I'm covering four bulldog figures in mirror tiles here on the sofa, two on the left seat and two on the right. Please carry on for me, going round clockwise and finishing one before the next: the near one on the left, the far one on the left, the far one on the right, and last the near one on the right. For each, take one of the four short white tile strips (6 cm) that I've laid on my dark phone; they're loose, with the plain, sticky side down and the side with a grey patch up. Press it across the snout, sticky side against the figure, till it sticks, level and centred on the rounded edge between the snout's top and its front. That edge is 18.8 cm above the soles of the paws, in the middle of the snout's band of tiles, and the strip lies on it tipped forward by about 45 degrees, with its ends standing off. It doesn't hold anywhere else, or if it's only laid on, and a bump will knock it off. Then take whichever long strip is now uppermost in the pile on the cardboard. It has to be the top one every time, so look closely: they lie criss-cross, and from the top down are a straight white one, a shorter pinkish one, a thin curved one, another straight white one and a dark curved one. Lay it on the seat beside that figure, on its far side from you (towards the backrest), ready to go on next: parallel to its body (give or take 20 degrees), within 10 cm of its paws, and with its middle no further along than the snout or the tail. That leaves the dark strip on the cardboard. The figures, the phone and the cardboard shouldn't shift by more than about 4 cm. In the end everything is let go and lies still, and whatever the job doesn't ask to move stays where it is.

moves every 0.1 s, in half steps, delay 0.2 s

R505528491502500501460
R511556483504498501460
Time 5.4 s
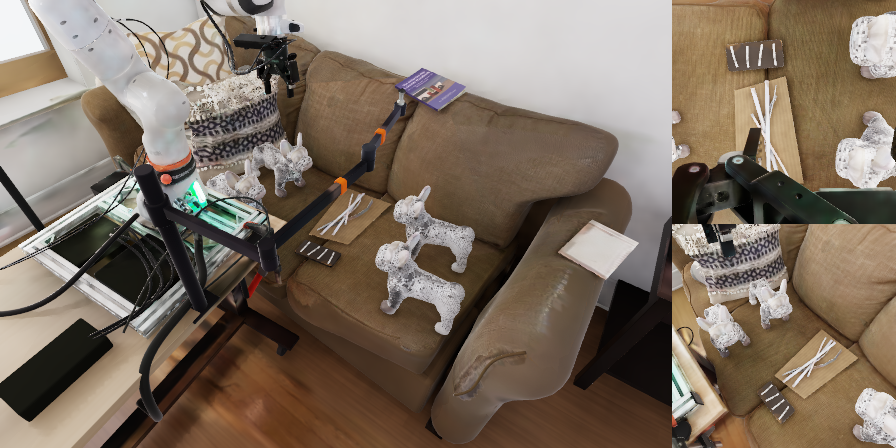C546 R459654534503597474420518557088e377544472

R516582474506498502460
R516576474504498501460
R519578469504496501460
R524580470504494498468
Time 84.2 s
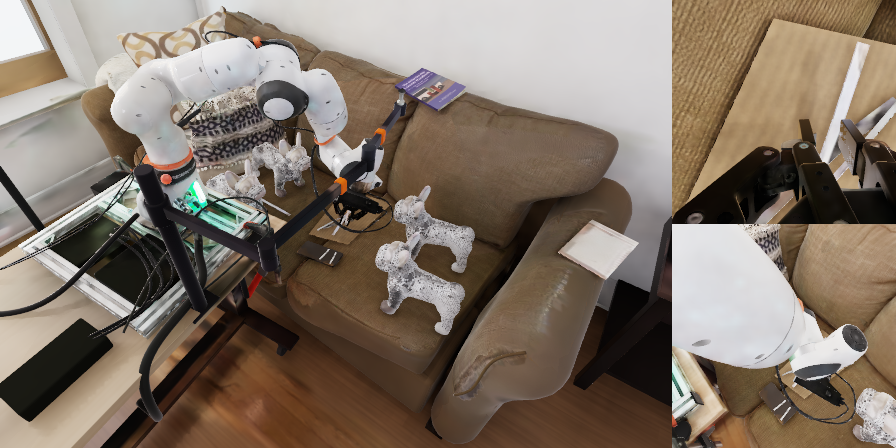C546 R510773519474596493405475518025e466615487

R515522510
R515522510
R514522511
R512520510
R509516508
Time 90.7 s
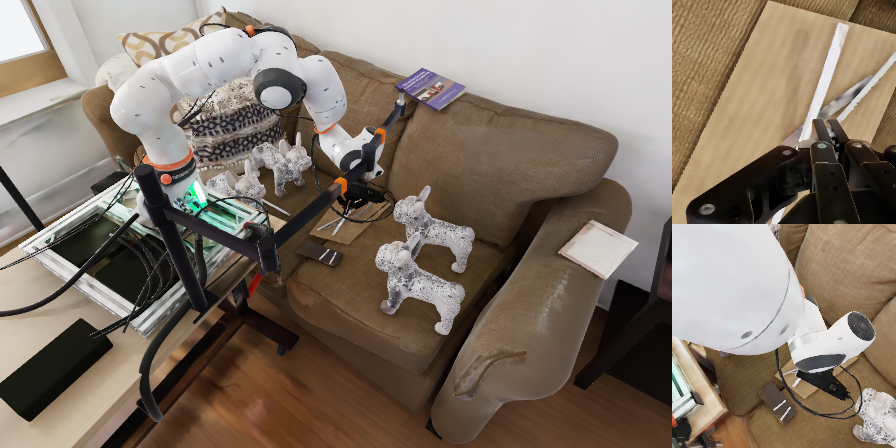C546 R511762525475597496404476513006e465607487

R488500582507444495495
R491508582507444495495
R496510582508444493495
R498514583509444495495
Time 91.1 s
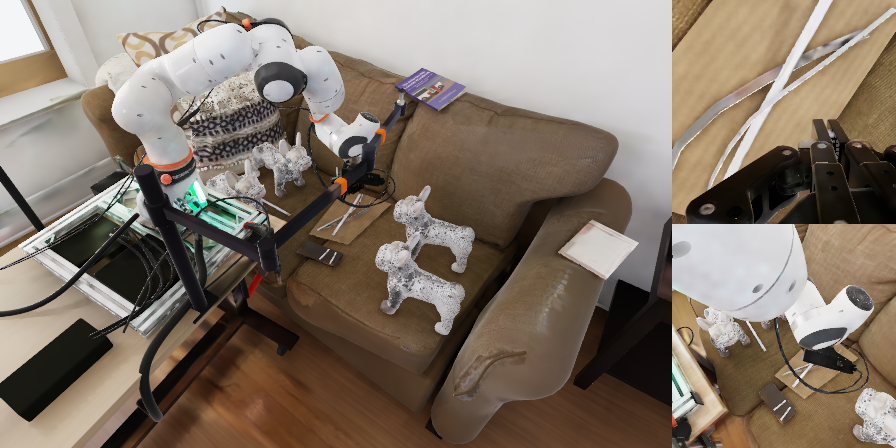C546 R507758539476597495404476489006e464605491

R501518585509442495495
R504522588509444495495
R507524590509444495495
R505532593509446495495
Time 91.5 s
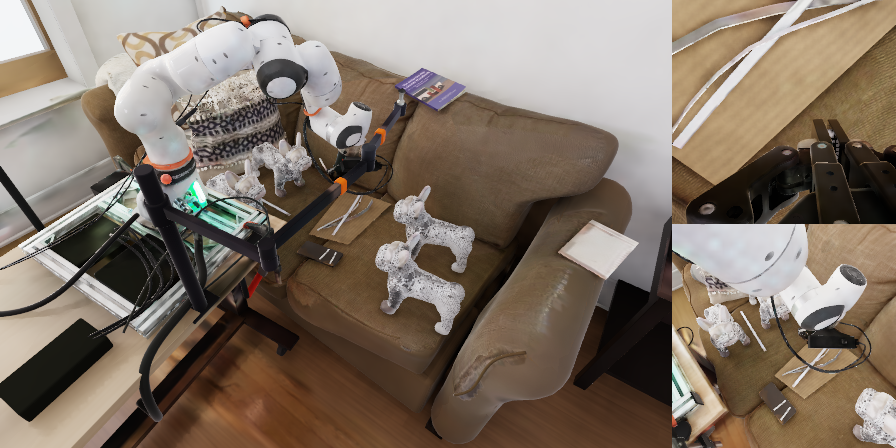C546 R504757551478598495410478463006e464605497

R500538595509450495495
R503540579507460495495
R493554569504470495495
R486564563504476495495
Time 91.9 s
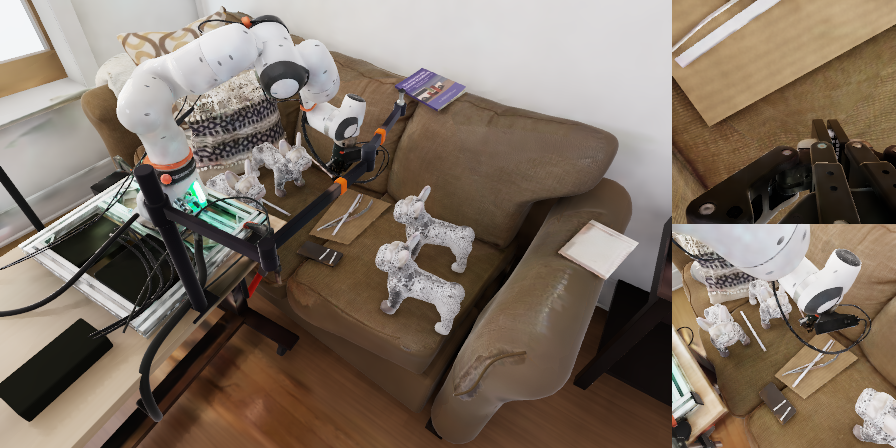C546 R501757565481598495422481441006e463608502

R477574564504480495495
R478586557504486495495
R486592550502490494495
R496590540503494493495
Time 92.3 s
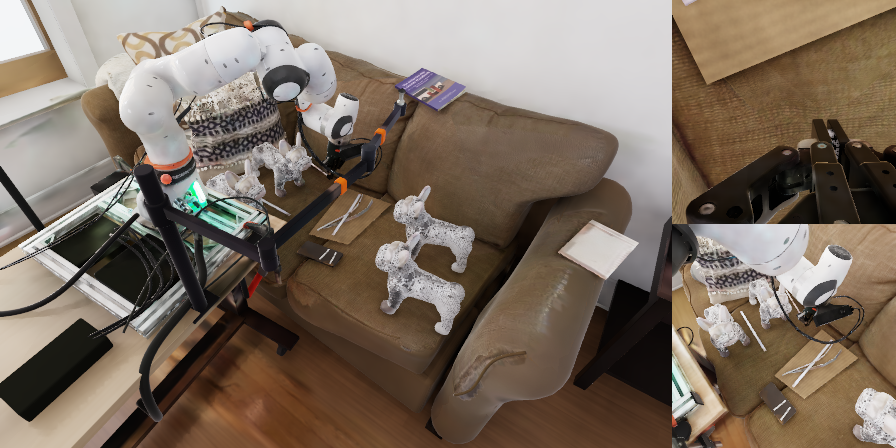C546 R495762574480598494429481432006e463613508

R505586529502496491495
R510576523502498491495
R517568517502498491495
R523560513500498490495
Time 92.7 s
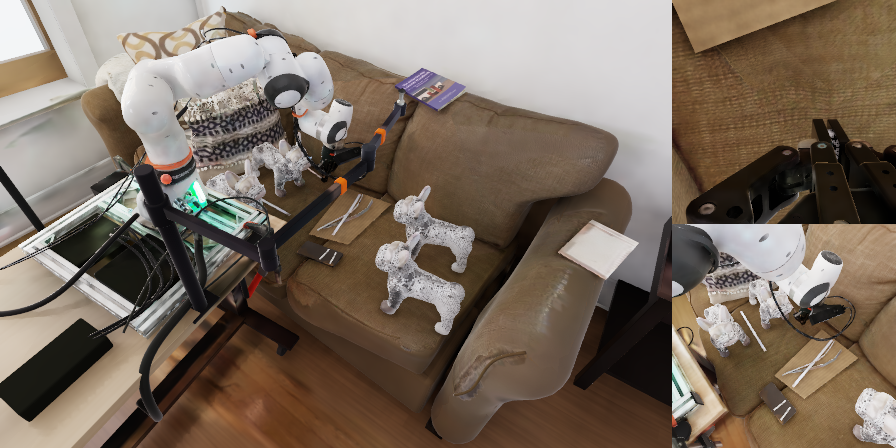C546 R490770579479598494431481431006e462620512

R525554510500498490495
R524550509500498490495
R522550508500496490495
R521550506502496491495
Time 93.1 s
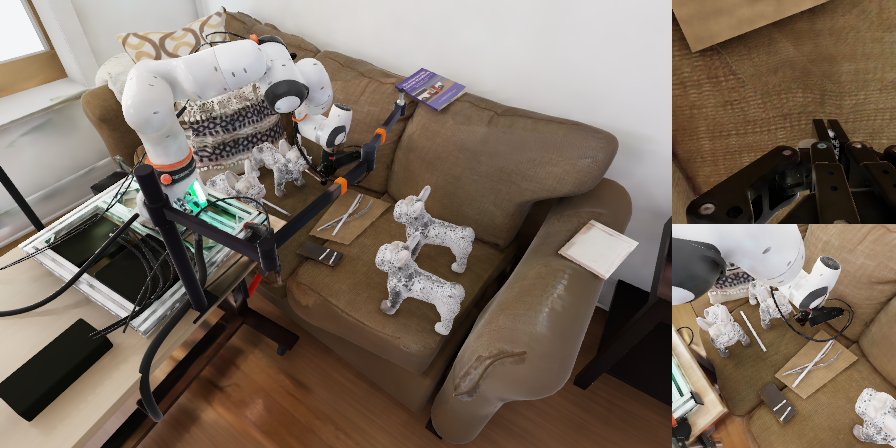C546 R489775580479598494430481431006e461625514

R521552506502496491495
R521546506502496491495
R522540505502496491495
R521536506500494490495
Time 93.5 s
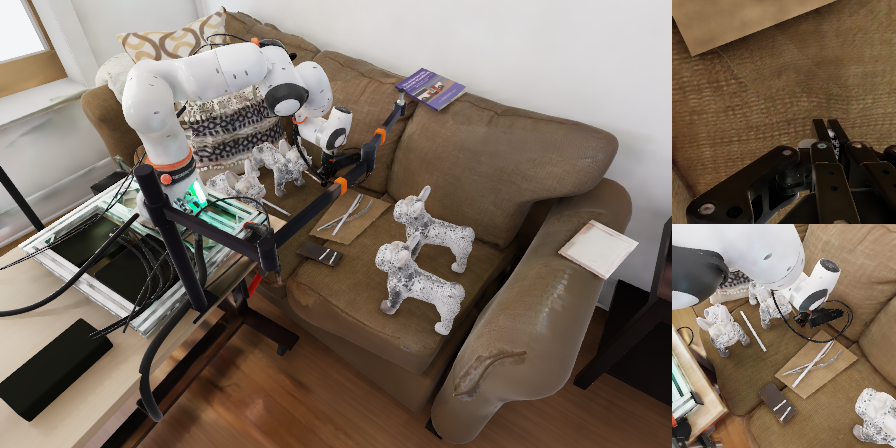C546 R489778580479598494430481431006e461627514

R521532506500494490495
R519530505500494490495
R519530505502494491495
R515528504502496491495
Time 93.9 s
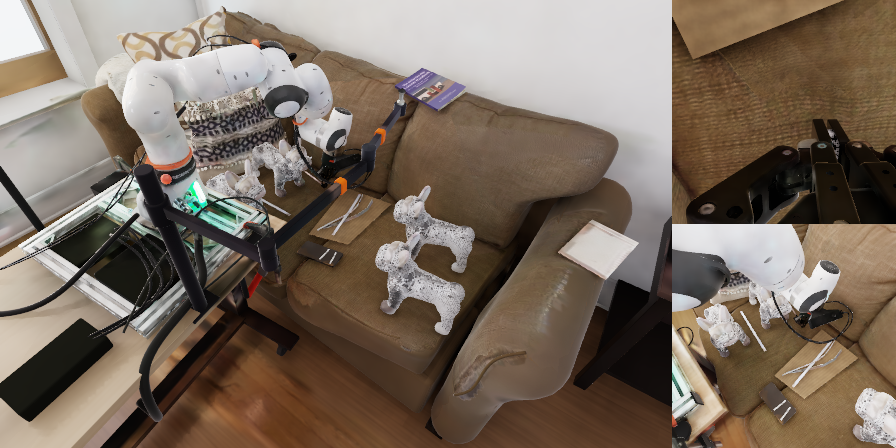C546 R490779580480598494430481431006e461629515

R509520502
R504512501
R504502501
R503496500
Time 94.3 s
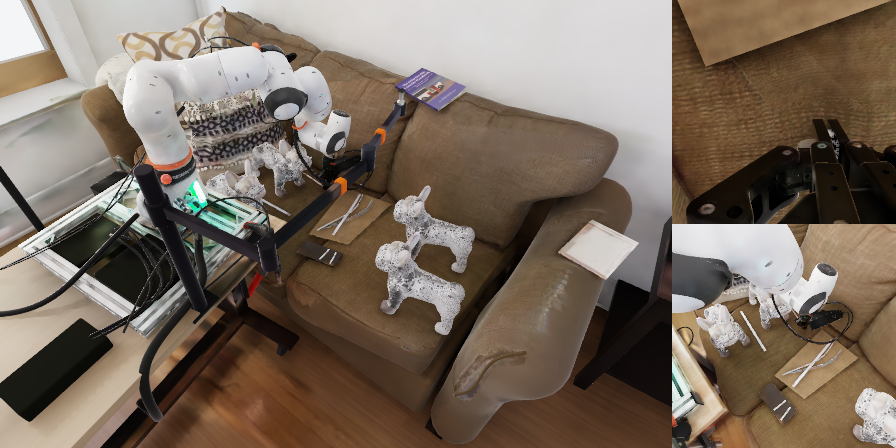C546 R492782580483598495431484429006e460631516

R503494500
R498494499
R497496497
R497496497
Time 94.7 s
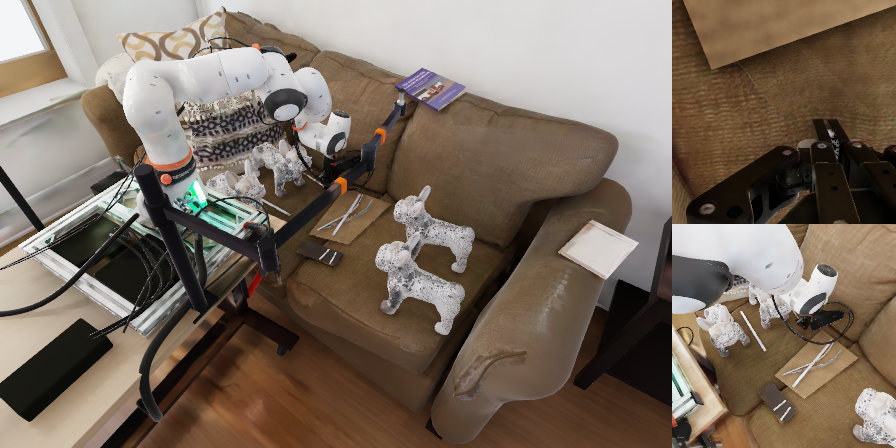C546 R492783581484599495431485430006e460632516

R497496497
R497496497
R497496497
R497496497
R497496497
R497496497
R497496497
R497496497
R497496497
R497496497
R497496497
R498496499
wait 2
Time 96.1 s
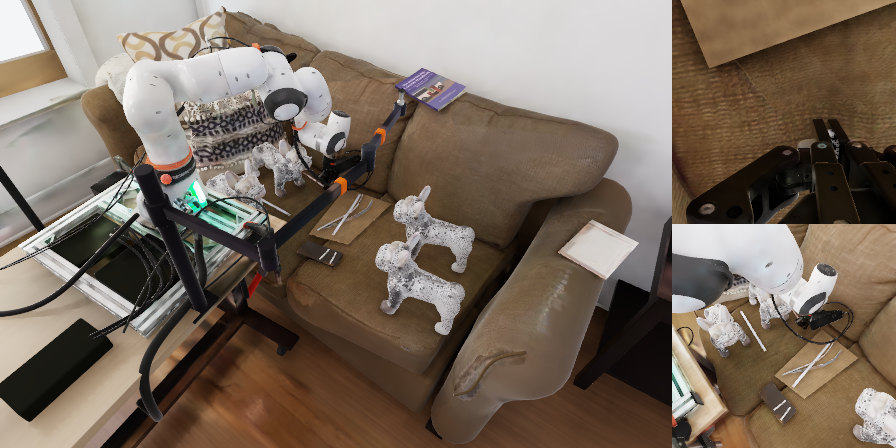C546 R492782581484599495431485430006e460632516

hold
hold
hold
R501500498499500502514
R501498498499500502514
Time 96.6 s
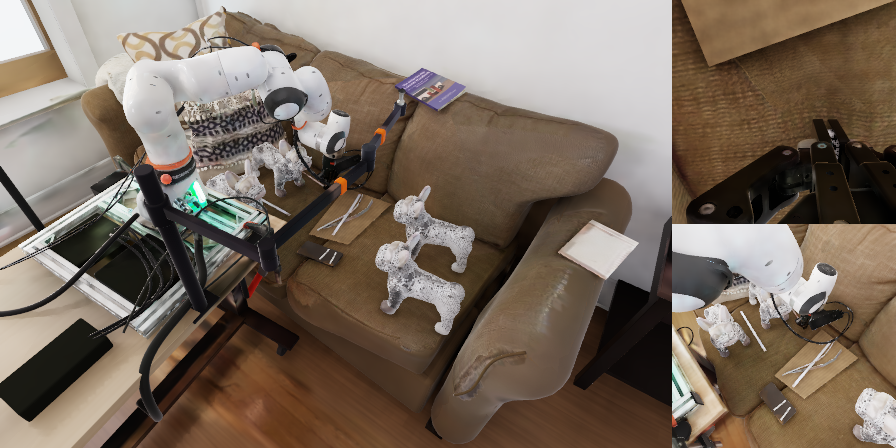C546 R492782581484599495431485430006e460631516

R501490498499500502514
R503482500500500500505
R513438500500504500500
R521396499500508500500
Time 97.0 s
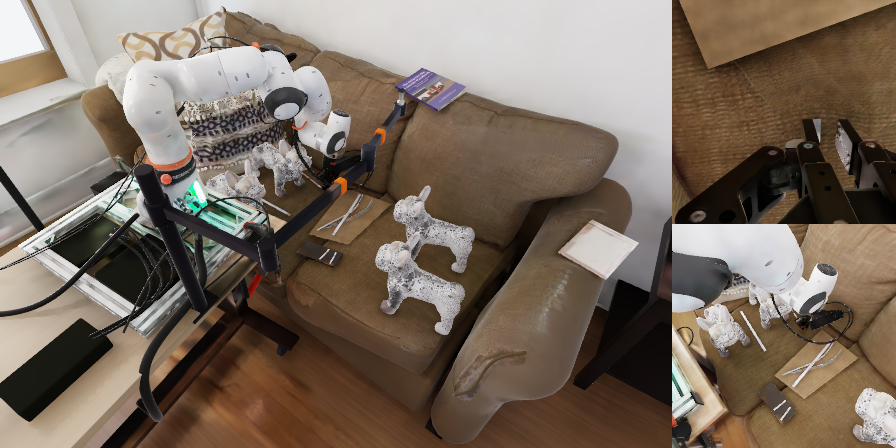C546 R492782580484599494431485430020e460630516

R518400471498518499505
R508418439498526499505
R492446411497532497500
R484474428500526500500
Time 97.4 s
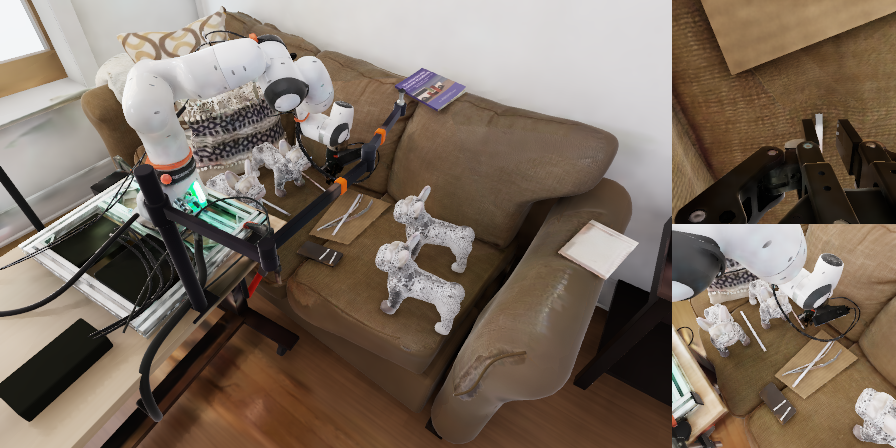C546 R497771579486599495427486433023e461623514

R482486427500526497500
R485490429501528496500
R489488422501532493500
R492488443502526494500
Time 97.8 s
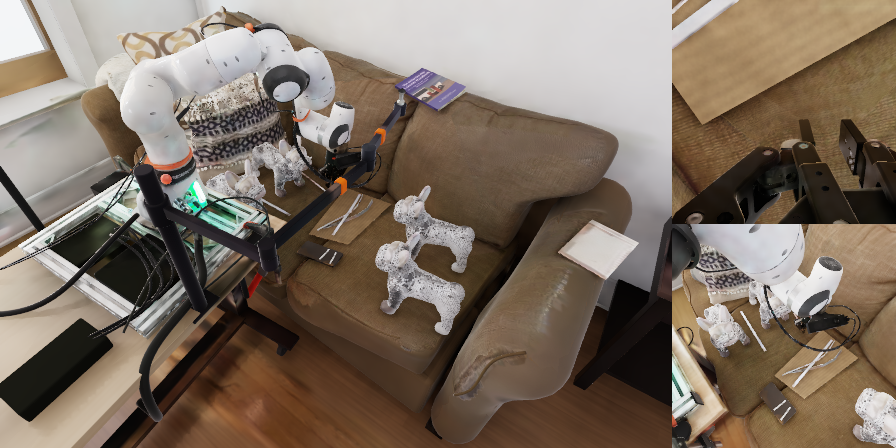C546 R496767566486599494418485445025e463613508

R493486438502526494500
R496484435501528493500
R497484423499532492500
R498486445501524493500
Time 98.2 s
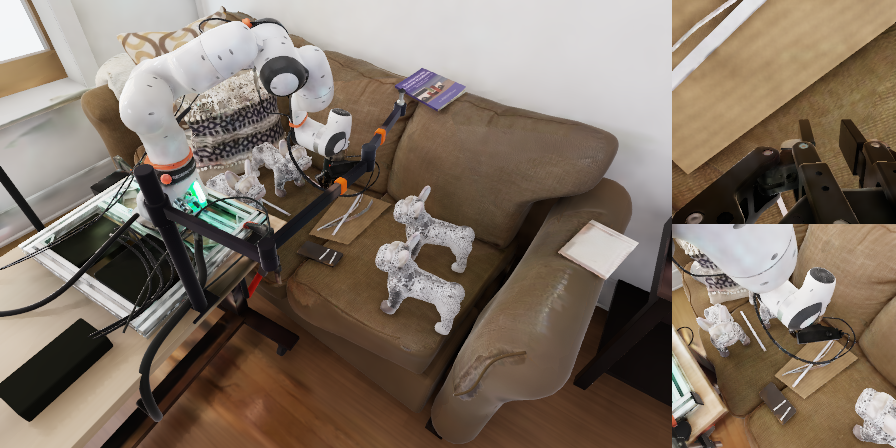C546 R495767555488599495411487457025e463608504

R498486442501526493500
R498486439501530493500
R498486432501532493500
R499486422500536490500
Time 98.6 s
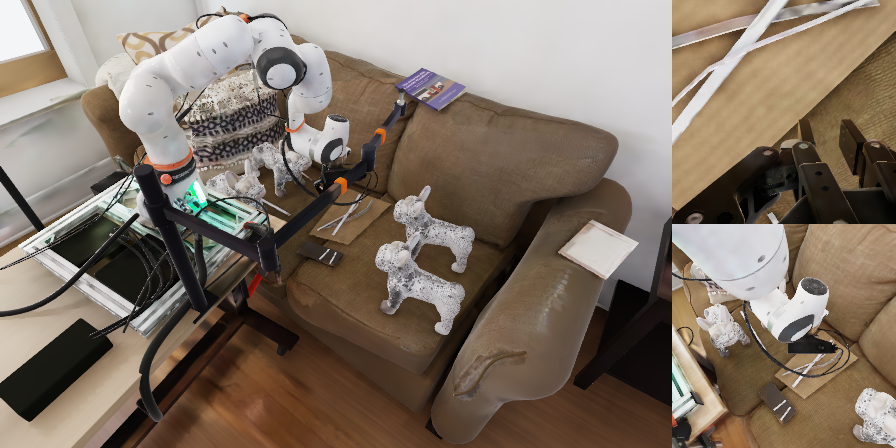C546 R495766543490599495405489471025e462603502

R498486419500538490500
R498486426500536490500
R495486427500536490500
R496486428499538489500
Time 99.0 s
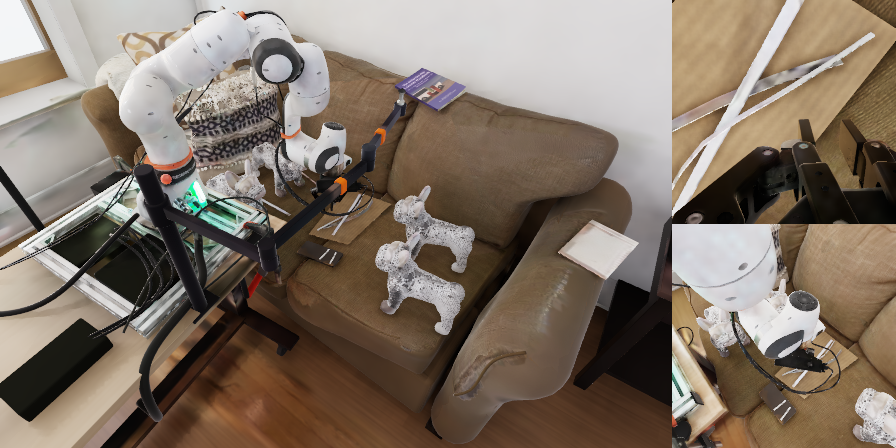C546 R494766529493600495401493489025e462600500

R498486439498534490500
R497486436498536490500
R499486435498540490500
R501488447498534490500
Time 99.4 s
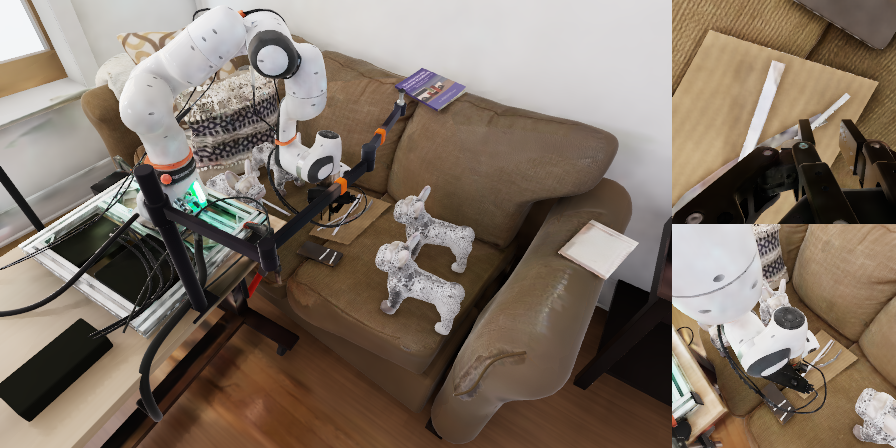C546 R492765516496600494400497508025e461597498

R501488442498536490500
R500488436497540488500
R502490450498532490500
R501494444498534490500
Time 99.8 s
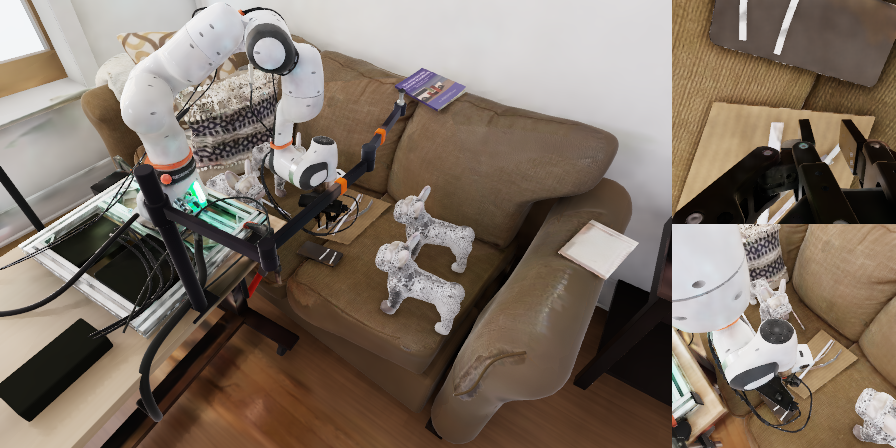C546 R491764505499600493404500527025e460595499

R502498443498536490500
R504500450498532490500
R507516462498524490500
R510532478499516492500
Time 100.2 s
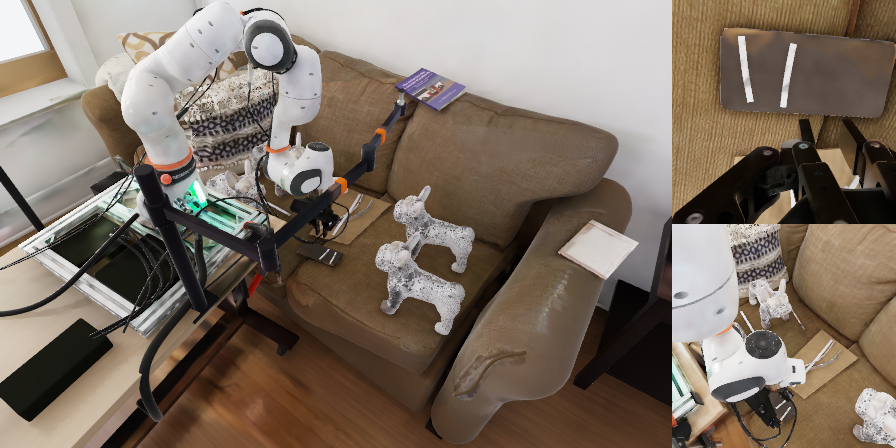C546 R489763494501600491411504545025e460595499

R513542487498510493500
R513548493499506494500
R519548495499504494500
R525546497499502494500
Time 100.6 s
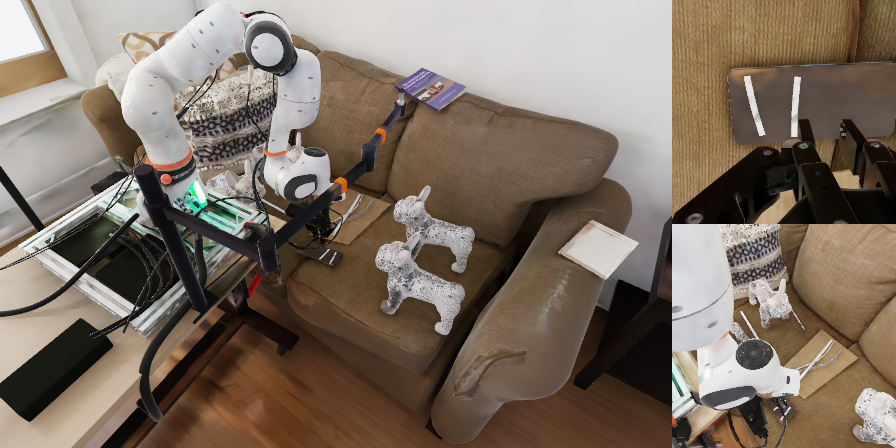C546 R488764488501600491416506554025e461597498

R528542497498502493500
R528540497498502493500
R527540498499502494500
R526540500499502494500
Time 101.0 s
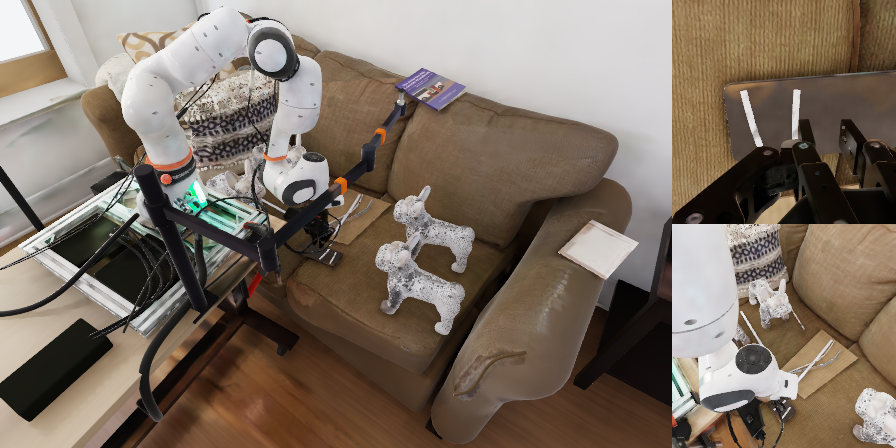C546 R487767487501600490417507556025e462600499

R526534503499500494500
R526530503499498494500
R526526506499498494500
R526522506499498494500
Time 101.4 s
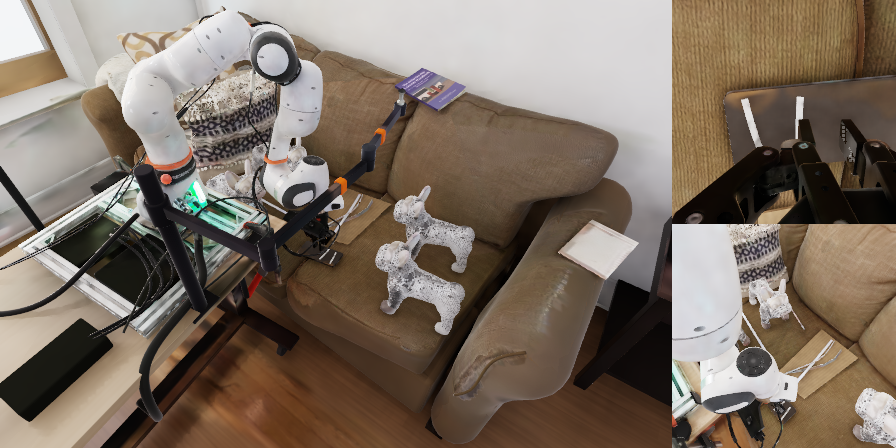C546 R487770486501599490418507557025e463602499

R525520507499498494500
R525520507499498494500
R521520506
R513516503
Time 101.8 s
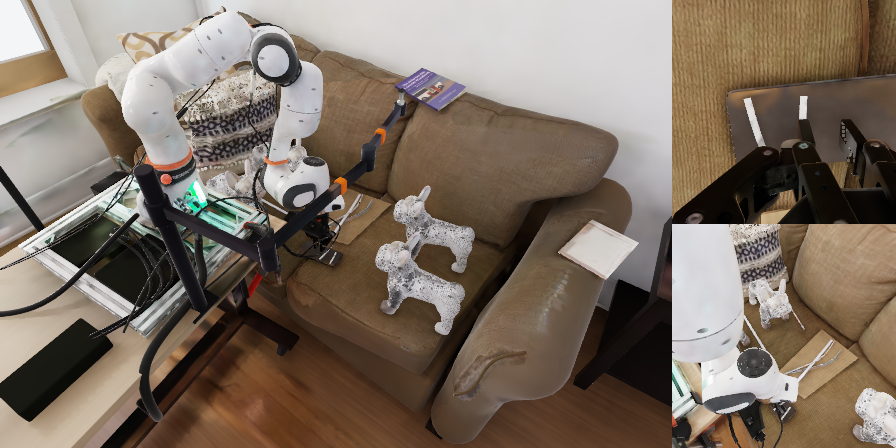C546 R488770486502599490419508558025e463604499

R507510501
R503504497
R500498497
R500494497
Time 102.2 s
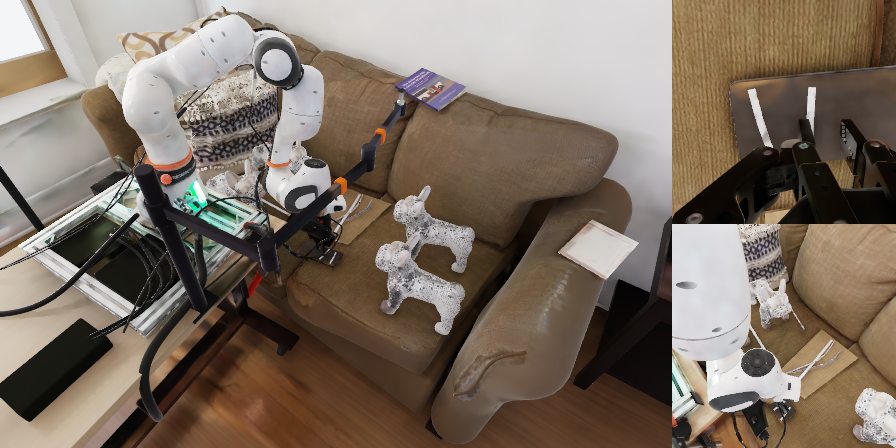C546 R490773487504599489418509557025e463607501

R498494499
R497494500
R499494502
R499494502
